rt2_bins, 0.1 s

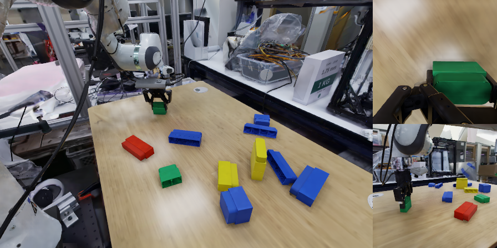R 540 370 31, -1 0 -100, -73 69 0, 63. Camera 214 -398 474, 44 71 -55, 83 -55 -4

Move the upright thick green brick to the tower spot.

0 128 127 129 128 128 128 186
